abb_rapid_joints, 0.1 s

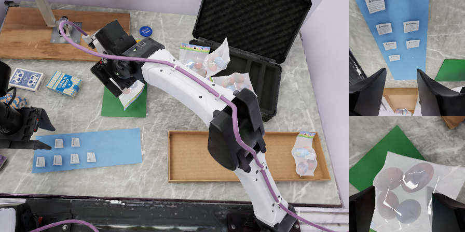R joints 46 138 125 -44 2 -5, 402 100 77, 41 37 -84, 76 -65 8, 67. L joints 4 77 57 -70 4 -85, 210 275 104, -1 -7 -100, 100 -2 -1, 46. Camera 13 4 707, 41 -9 -91, 0 -100 9
T_ROB_R: MoveAbsJ [46.0,137.7,125.1,-44.3,2.1,-5.2], vmax, fine, tool0;
T_ROB_R: g_MoveTo 67.5;
T_ROB_L: MoveAbsJ [4.0,77.2,56.5,-70.1,3.9,-84.7], vmax, fine, tool0;
T_ROB_L: g_MoveTo 46.1;

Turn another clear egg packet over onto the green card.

T_ROB_R: MoveAbsJ [45.2,142.5,130.9,-49.3,-2.6,-2.7], vmax, fine, tool0;
T_ROB_R: g_MoveTo 60.7;
T_ROB_L: g_MoveTo 46.4;
